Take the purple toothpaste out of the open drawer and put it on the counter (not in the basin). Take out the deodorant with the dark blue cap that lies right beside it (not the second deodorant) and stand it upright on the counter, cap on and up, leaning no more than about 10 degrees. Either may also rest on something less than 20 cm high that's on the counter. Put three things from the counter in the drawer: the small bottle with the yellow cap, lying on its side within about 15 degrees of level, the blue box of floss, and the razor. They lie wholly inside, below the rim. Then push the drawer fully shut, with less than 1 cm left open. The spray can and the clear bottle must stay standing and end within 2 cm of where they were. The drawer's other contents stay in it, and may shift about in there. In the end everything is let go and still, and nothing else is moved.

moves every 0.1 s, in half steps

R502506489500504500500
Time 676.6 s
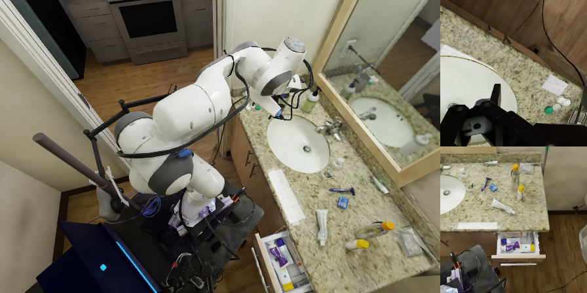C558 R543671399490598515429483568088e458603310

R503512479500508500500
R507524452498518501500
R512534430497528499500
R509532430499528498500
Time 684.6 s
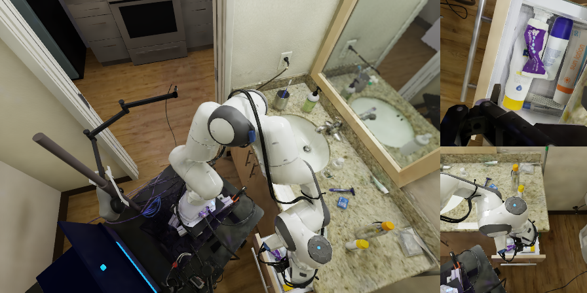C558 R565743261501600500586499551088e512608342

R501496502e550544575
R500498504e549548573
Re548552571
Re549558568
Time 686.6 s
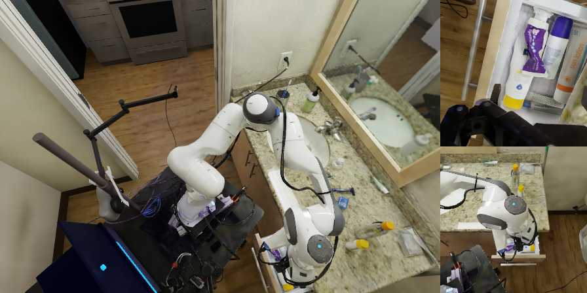C558 R565742261501600500586499550088e535644374

R499502503
hold
hold
hold
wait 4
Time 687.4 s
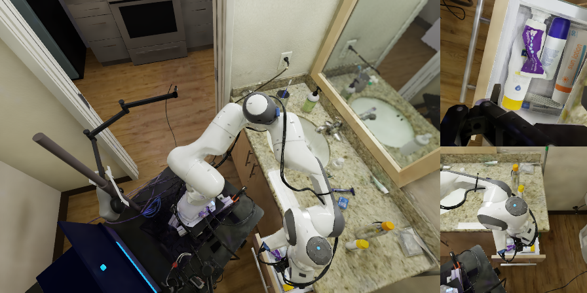C558 R565742262502600501587498550088e534643373

hold
hold
hold
hold
R499510498498498501480
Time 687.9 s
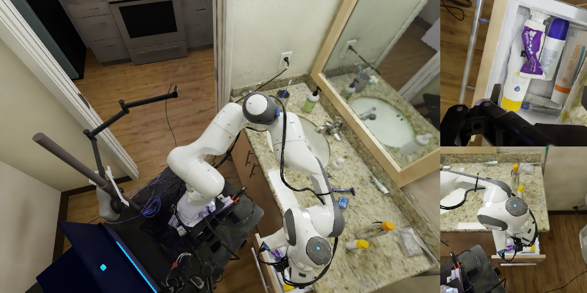C558 R565743262502600501587498550088e534642373

R499516498500498500480
R500536500501498497461
R502552499501500494476
R502572499502500492470
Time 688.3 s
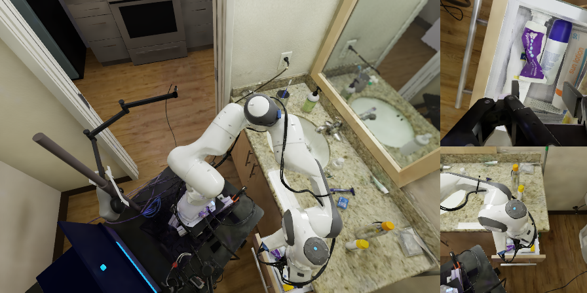C558 R565748263503600502586497550050e536643372

R501582502503500491485
R500582500505500492489
R500578500503500493500
R503568498
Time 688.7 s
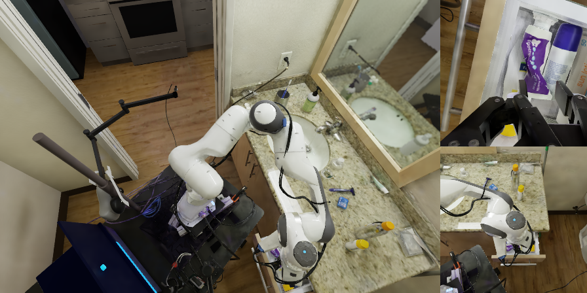C558 R565760264506600504586493551038e539646369

R507560496
R507540493
R508534490
R507532486
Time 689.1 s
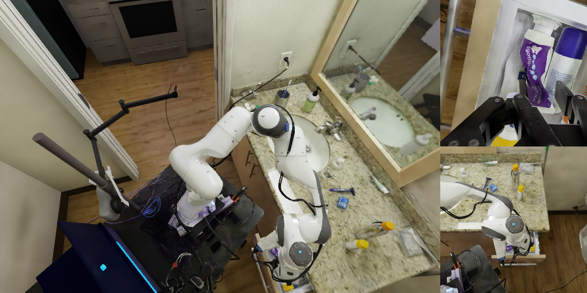C558 R566766265507600505586491550038e540647367

R505534485
R501530483
R498528482
R500526481
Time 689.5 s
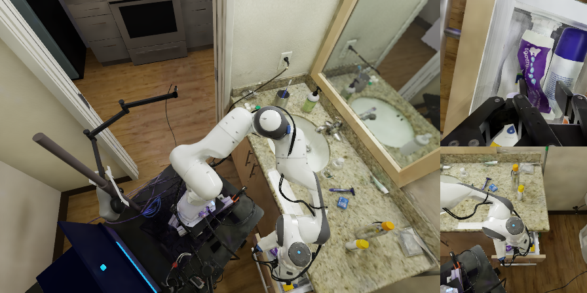C558 R567769266508600506586490550038e541648366

R500528481
R498530482
R497530481
R494530480
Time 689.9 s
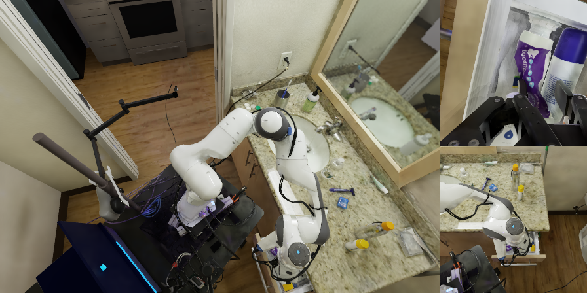C558 R567772266509599506586489550038e542648365

R493526478
R492520477
R491518475
R492518477
R492518477
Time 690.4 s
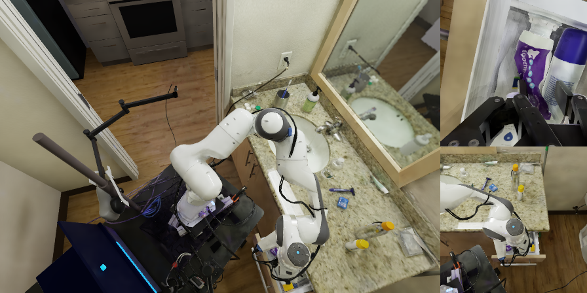C558 R568772266509599506586489550038e542649365

R492518477
R489518479
R489516483
R488516489
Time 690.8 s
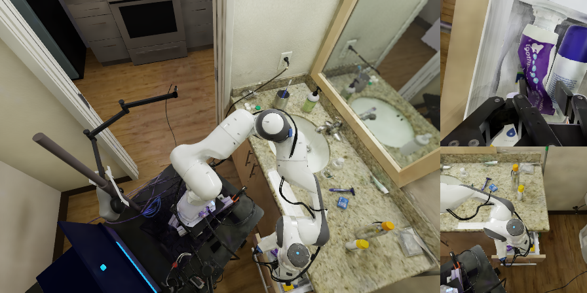C558 R568773264509599505586490550038e543650365

R490516492
R491514494
R495508496
hold
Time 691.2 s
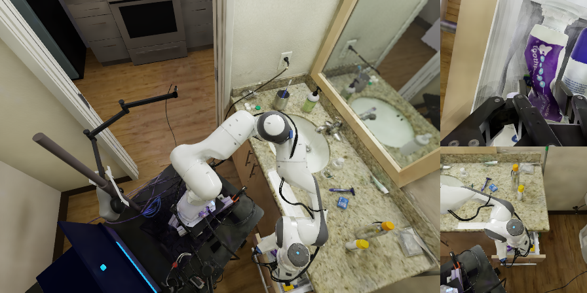C558 R566775264507600503586493551038e544653366

R499494498
R500492500
R501492502
R501492502
R501492502
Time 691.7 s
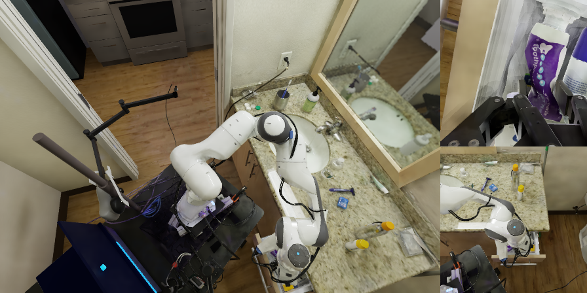C558 R566775263507600503586492551038e544654366

R501494502
R500496504
R500498504
R499498506
R499498506
R499498506
R499498506
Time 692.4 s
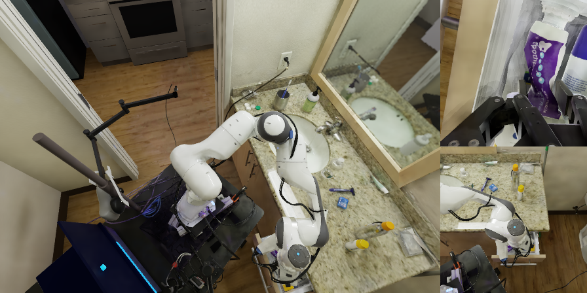C558 R567775263507600503586492551038e544654366

R499498506502502499462
R499498506502502499462
R499498506502502499462
R500498504502502499477
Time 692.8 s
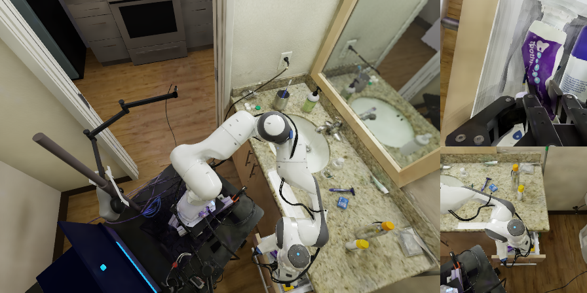C558 R566775263507600504586492551021e544654366

R500498504502502499479
R499498503502500499479
R499498503502500499479
hold
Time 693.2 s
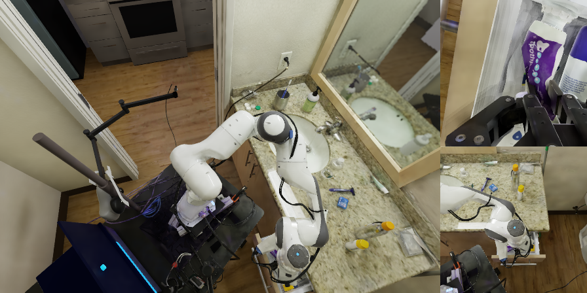C558 R566774263508600504586491550021e544653365

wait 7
R497498499
R494496499
R483492496
R474490493
R466488491
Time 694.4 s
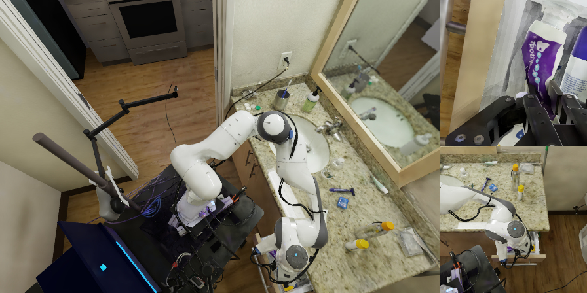C558 R565774263508600504587491549021e544652365

R461488492
R472472494
R481458496
R500428500
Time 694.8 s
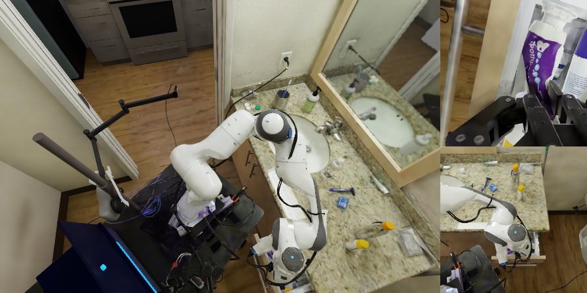C558 R562770262508599505587490549021e543650365

R519402504
R545384500499498498490
R564376497500500496490
R583384482500500493490
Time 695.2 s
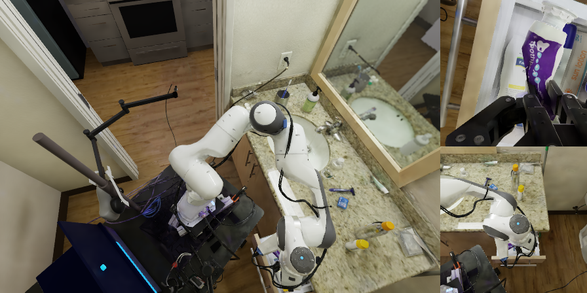C558 R566755262510599507586487550021e539643366

R601394468502500492490
R608414457502500492490
R607430452503500493490
R600444452501500494490
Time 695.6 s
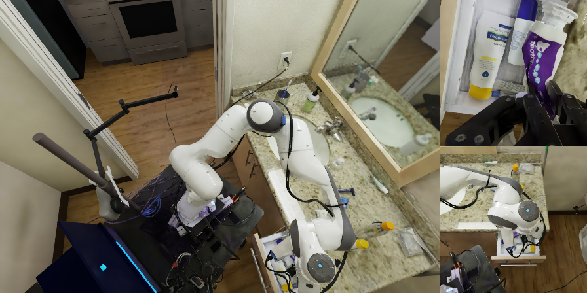C558 R579742258517598510585480549021e538638362

R600454452502500496490
R601462454502500496490
R603470460503500498490
R607484459503498498490
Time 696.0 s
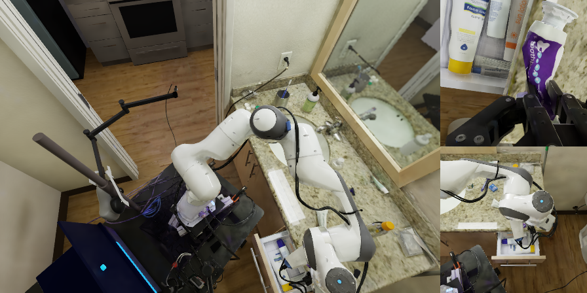C558 R591736252522597512584475548020e540638354

R605494463503498498490
R598504468503498498490
R585520476
R573530484502498499490
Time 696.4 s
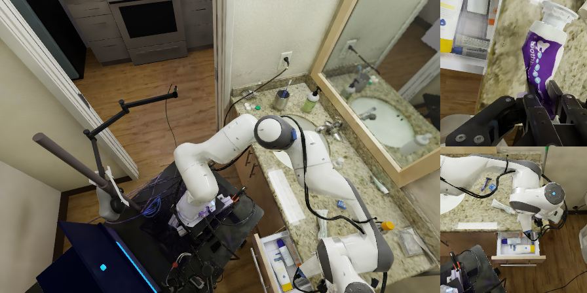C558 R602734247525596514583471548020e543639346

R563538490
R550538496501500502490
R539542498
R531546499
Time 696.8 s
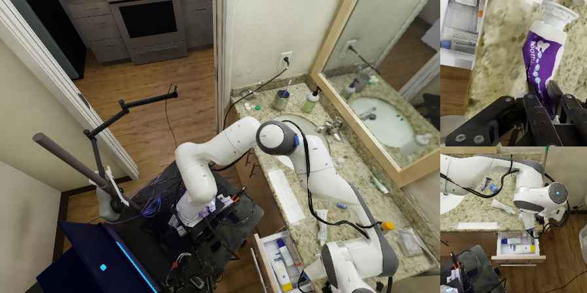C558 R606736246527595516582469548020e544640343

R526548500
R523552499
R522550498496500505490
R523550495494500506490
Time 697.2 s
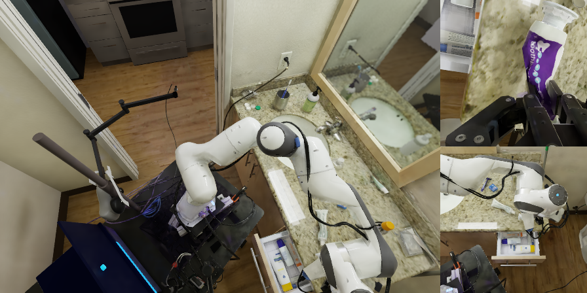C558 R607738247528595517582467547020e544640342

R520552494494500506490
R519548493494500506490
R519544493494500506490
R518542491493500507490
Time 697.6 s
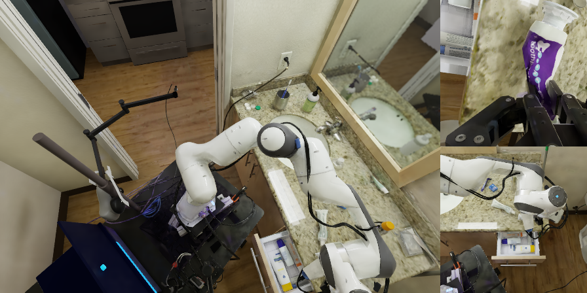C558 R607739247528594518582467547020e545641342

R518540491493498507490
R518540491493498507490
R518540491493498507490
R513540491493498507490
R503536491494500509490
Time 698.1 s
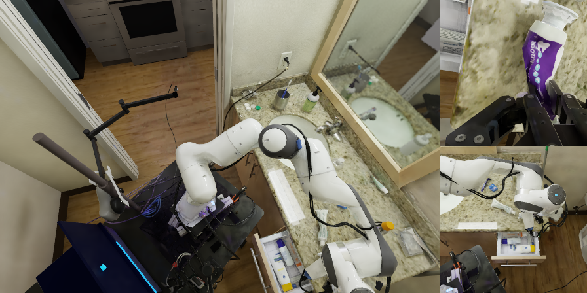C558 R610741247528595517581468548020e546643342

R496528491495502508490
R493518493497502507490
R492506495
R494498499
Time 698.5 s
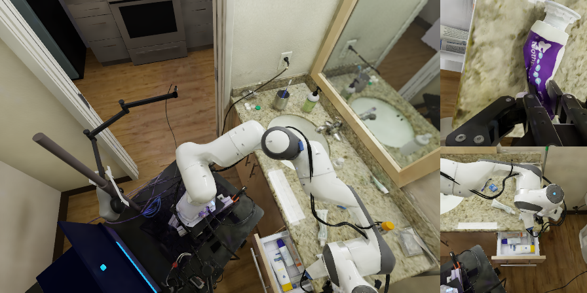C558 R610745246525596515583471549020e548647342

R494496499
R494496499
R494496499500500500529
R496496500500500500529
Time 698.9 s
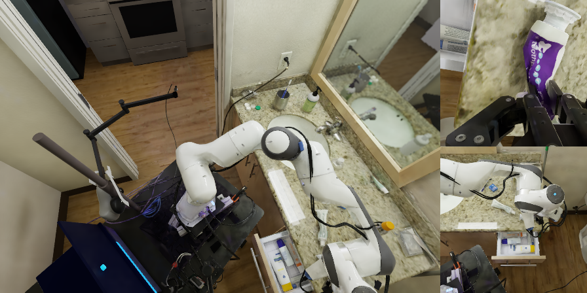C558 R610745245525596514583471548024e548647342

R497496502500500500529
R497496507500498500522
R498496508500498500510
R498498508
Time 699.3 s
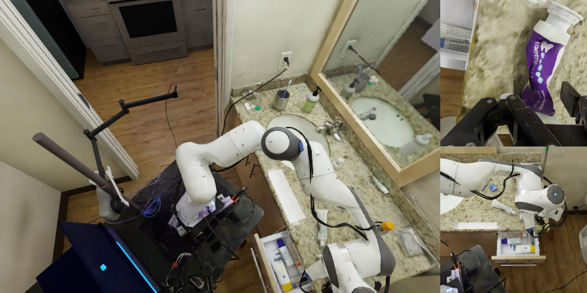C558 R609744245525596514583471548049e548647342

R498498508
R498498508
R497498507
R496498505
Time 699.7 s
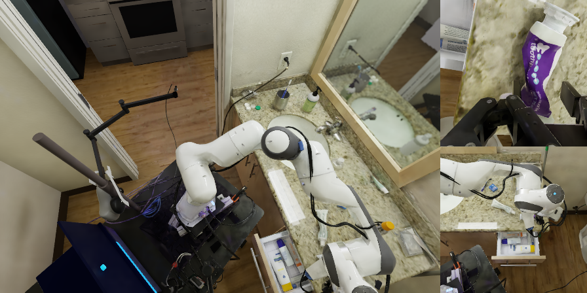C558 R610744245525596514583471548049e548647342

R495498503
R494500502
R494500502
hold
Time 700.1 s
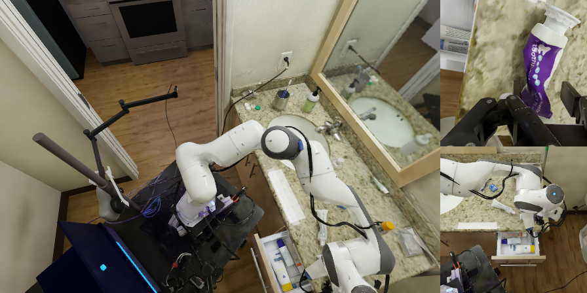C558 R609744245525596514583471548049e548647343

hold
hold
R501496502
R501496502
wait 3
R500488500
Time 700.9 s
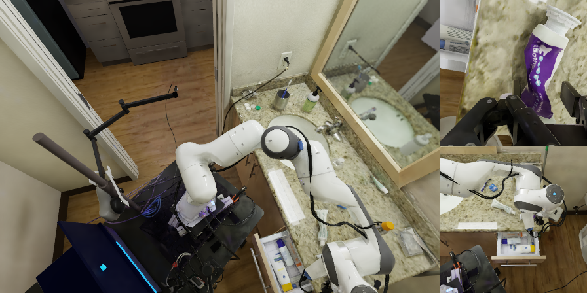C558 R609744245525596514583472549049e547646343

R496480498
R483462496
R469448496502502499500
R443456501501506497500
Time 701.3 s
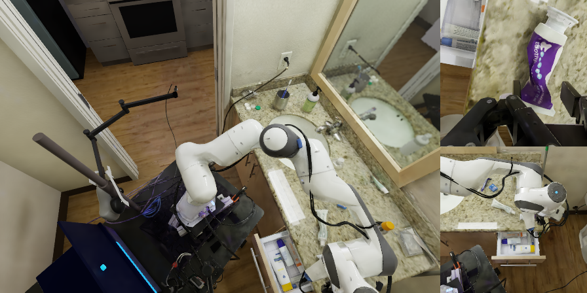C558 R606739244524596513583472548049e546644343

R423468507500510496500
R437486512501508494500
R433508522500508496500
R433520525497510495500
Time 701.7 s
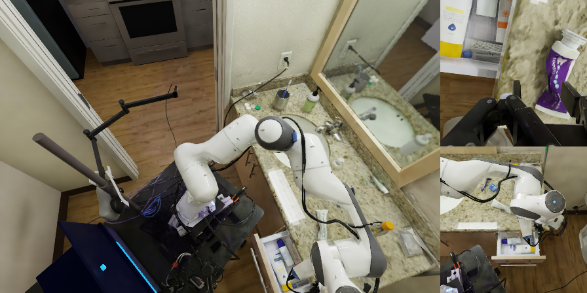C558 R595737246526596514584471545049e543639347

R436526522494510494500
R436528530492512491500
R439526535492512488500
R443522534492514488500
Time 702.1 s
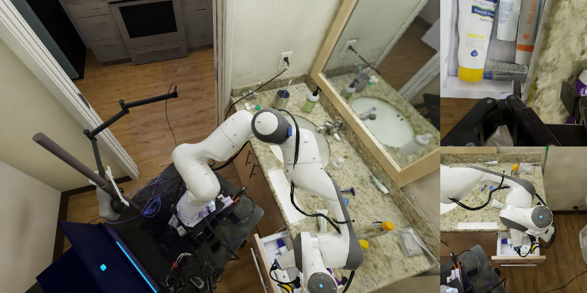C558 R583743251526596511586472542049e540638354

R446522537492514488500
R448522541491514487500
R453520538491514487500
R458524542491514487495
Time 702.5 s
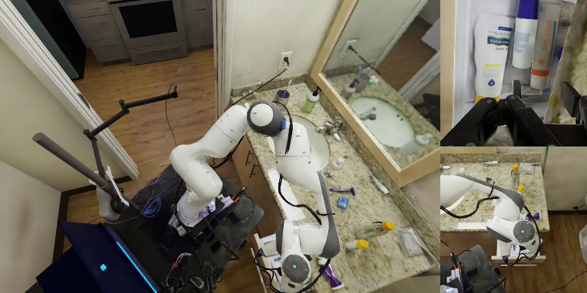C558 R573750259528596508588471538049e537637362

R465524542491514487495
R473522539491514487495
R488514522491510489500
R496512517491510489500
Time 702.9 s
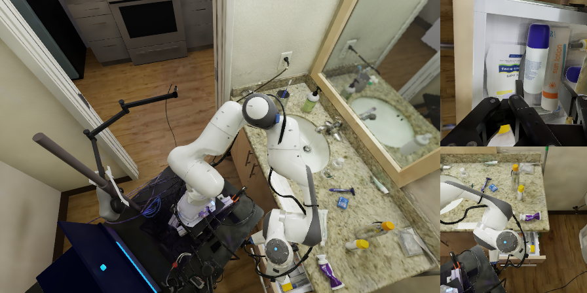C558 R566755268530595505589470534045e533636370

R504510509491510489500
R507508507492510488500
R508506505493508490500
R510502501493508490500
